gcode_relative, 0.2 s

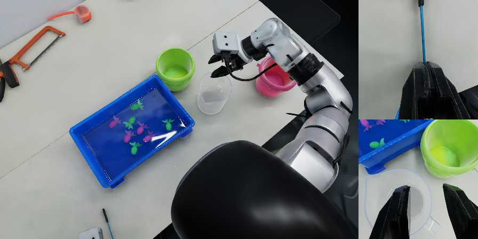R 286 -248 155, 39 56 -73, 81 -59 -1, 36. L 125 241 18, 26 -26 -93, -36 -92 16, 2. Camera 96 39 726, 24 -21 -95, -66 -75 0

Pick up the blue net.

T1 G91 G1 X0.0 Y0.0 Z0.0 A0.0 B0.0 C0.0 S36.4
T2 G91 G1 X-0.4 Y0.4 Z29.6 A0.0 B-0.1 C-0.1 S0.0
